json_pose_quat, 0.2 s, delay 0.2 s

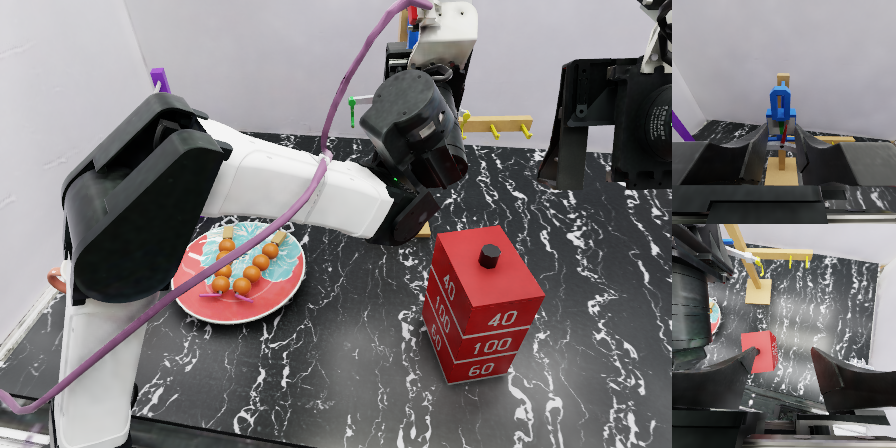R 272 -174 306, 82 18 -54, 21 -98 -1, 90. L 444 4 316, 95 16 29, 15 -99 3, 40. Camera -106 12 552, 72 13 -68, 16 -99 -2
{"right": {"position": [0.272, -0.174, 0.306], "rotation": [0.053, -0.873, -0.088, -0.478], "gripper": 0.090}, "left": {"position": [0.444, 0.004, 0.316], "rotation": [0.053, -0.594, -0.059, -0.800], "gripper": 0.040}}

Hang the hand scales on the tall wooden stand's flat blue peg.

{"left": {"position": [0.452, 0.004, 0.308], "rotation": [0.062, -0.598, -0.050, -0.798], "gripper": 0.025}}
